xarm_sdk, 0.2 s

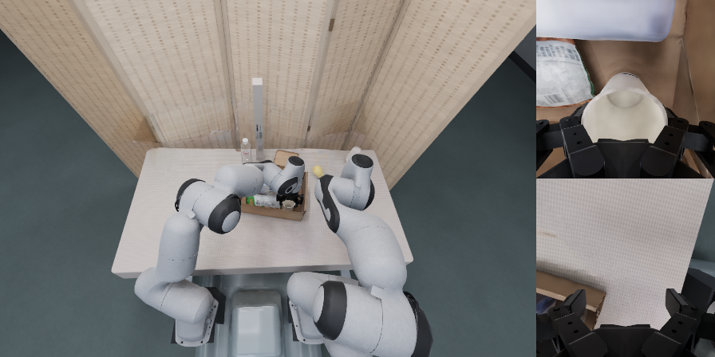R 351 -363 262, 0 0 -100, -98 -20 0, 85. L 458 -176 63, -15 3 -99, -16 -99 0, 65. Camera -103 -47 1197, 54 -2 -84, -1 -100 1
right.set_servo_cartesian([351.3, -363.1, 262.0, 179.8, 0.1, -78.4])
right.set_gripper_position(849)
left.set_servo_cartesian([457.9, -176.0, 62.5, -179.8, 8.5, -9.3])
left.set_gripper_position(650)

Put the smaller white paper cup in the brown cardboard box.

right.set_servo_cartesian([351.4, -363.2, 261.9, 179.8, 0.0, -78.4])
right.set_gripper_position(850)
left.set_gripper_position(772)
